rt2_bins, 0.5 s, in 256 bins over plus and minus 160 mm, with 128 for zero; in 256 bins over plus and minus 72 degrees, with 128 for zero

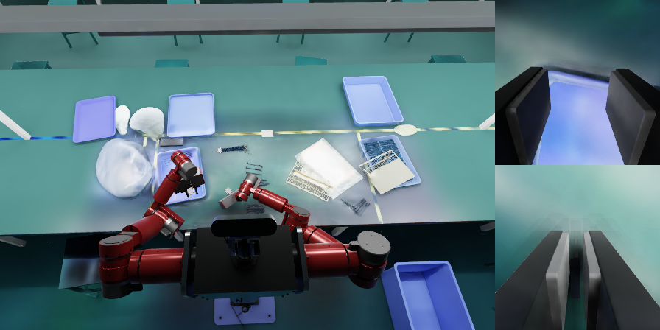R 406 67 17, 35 23 -91, 56 -83 0, 8. L 393 251 134, -17 -6 -98, -34 94 0, 35. Camera -139 6 1376, 48 -3 -88, -4 -100 1

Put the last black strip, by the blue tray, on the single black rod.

0 127 128 128 128 128 128 241 128 128 128 128 128 128 141
